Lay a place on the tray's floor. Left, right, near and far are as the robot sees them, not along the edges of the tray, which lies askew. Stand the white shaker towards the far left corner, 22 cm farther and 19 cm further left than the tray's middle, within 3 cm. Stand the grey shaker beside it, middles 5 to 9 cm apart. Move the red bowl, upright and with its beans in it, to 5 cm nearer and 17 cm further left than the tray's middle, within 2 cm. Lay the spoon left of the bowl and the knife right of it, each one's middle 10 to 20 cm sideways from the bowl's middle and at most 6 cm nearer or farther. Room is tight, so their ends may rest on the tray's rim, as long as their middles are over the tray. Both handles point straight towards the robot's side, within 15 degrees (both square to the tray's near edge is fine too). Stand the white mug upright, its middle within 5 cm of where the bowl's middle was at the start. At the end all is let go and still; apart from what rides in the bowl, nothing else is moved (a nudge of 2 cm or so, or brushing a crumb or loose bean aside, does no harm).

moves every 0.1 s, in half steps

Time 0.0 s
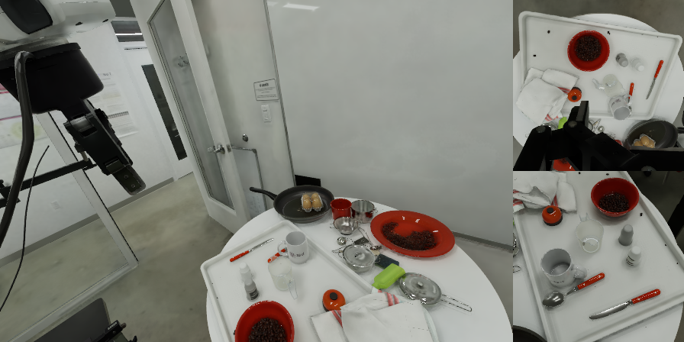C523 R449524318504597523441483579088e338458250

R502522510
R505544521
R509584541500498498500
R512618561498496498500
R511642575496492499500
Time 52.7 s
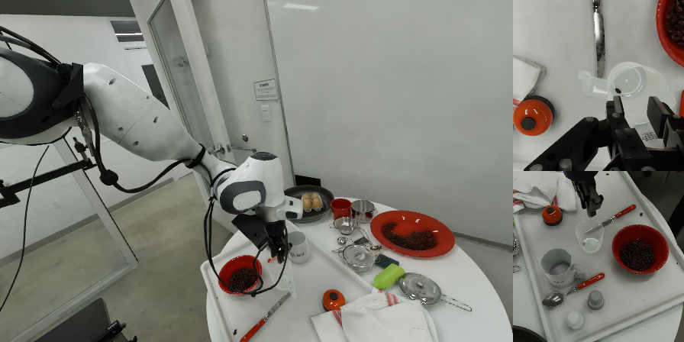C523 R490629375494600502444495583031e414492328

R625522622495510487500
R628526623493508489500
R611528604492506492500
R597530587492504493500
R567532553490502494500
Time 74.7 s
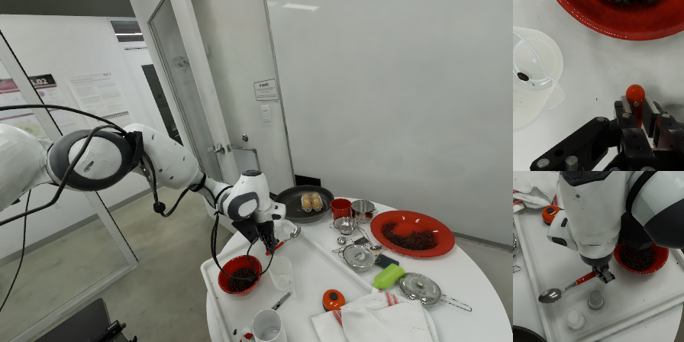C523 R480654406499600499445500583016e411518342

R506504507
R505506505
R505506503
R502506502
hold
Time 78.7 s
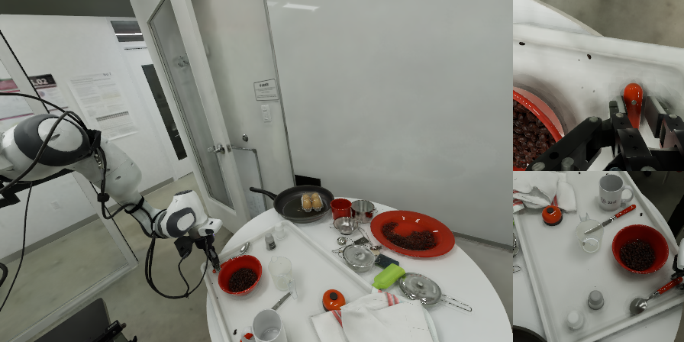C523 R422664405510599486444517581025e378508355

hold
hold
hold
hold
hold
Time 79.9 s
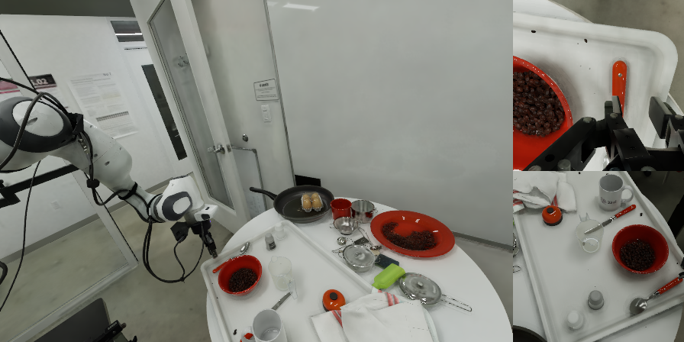C523 R421647410510599486445517582038e374498351

R457332438498498500540
R457362426498498502540
R467412434498498502535
R478450448498498500525
R487476462498498498516
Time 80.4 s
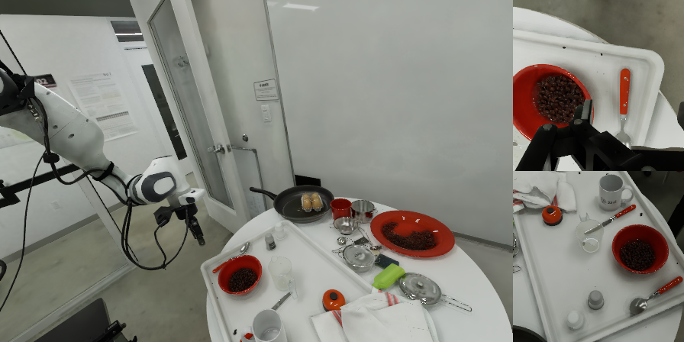C523 R416628404509599486445516582084e370480341

R493488471498498498507
R495490479
R496488482
R497486488
R498486492
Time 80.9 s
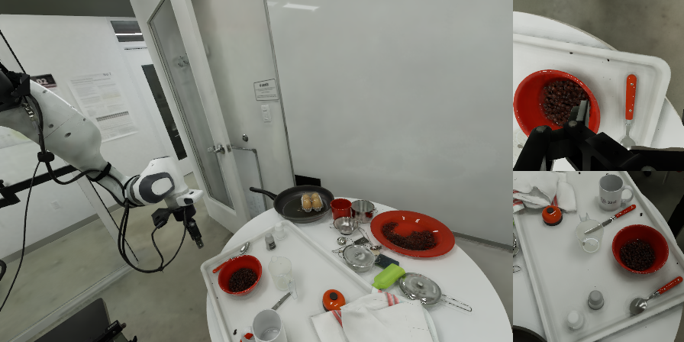C523 R416627401509598485444518581087e370479340

R499490496
R500496500
hold
R503504503
R503506503
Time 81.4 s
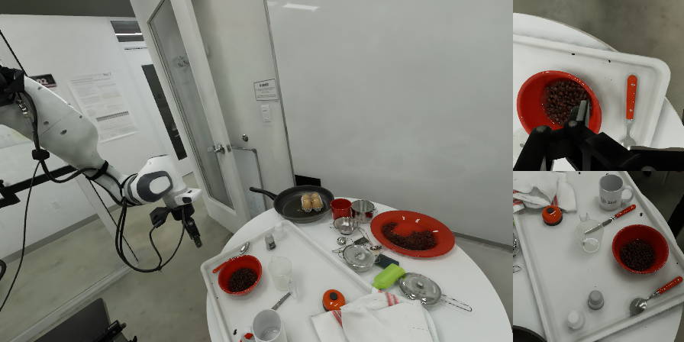C523 R415626400509598485444518581087e370478339

R503504503
R501504504
R501504504
R501504504
R500504502
R500504502
R500504502
R500504502
R500504502
R500504502
R501502504
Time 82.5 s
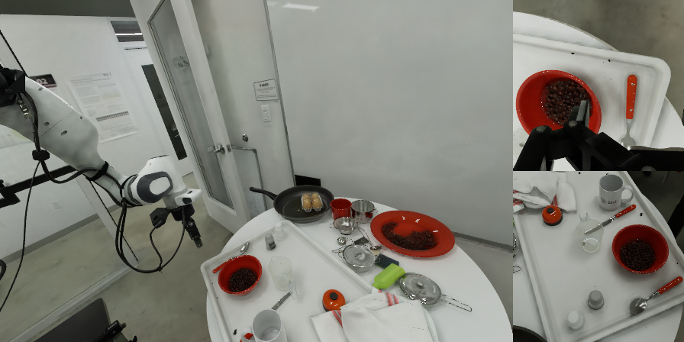C523 R416626400510598485444518581087e370478339

hold
R501500504
R501500504
hold
hold
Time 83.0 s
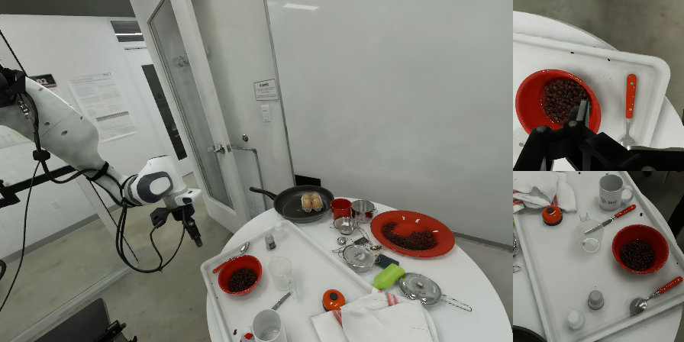C523 R416626401510598486444517581087e370478339

hold
hold
hold
hold
hold
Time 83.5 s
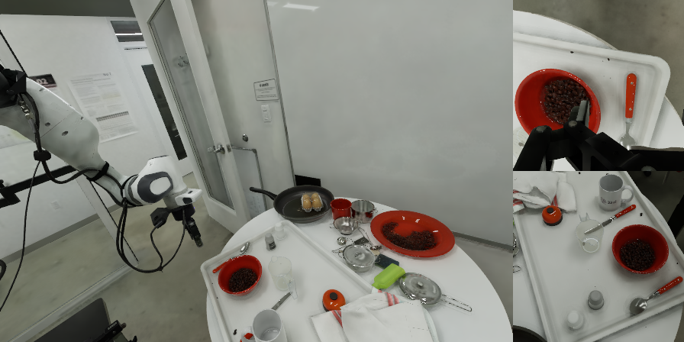C523 R416627401510598486444518581087e370478340

hold
hold
hold
hold
hold
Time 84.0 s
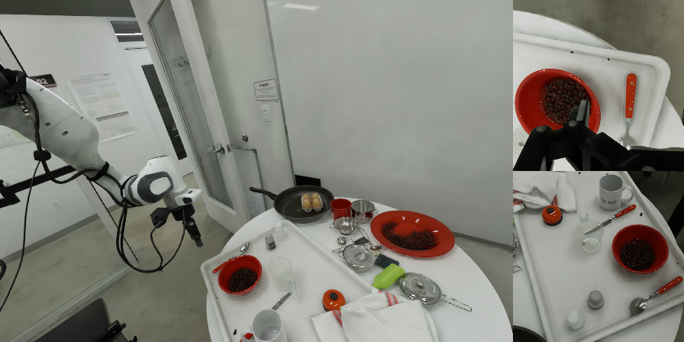C523 R416627401510598486444518581087e370478340

done
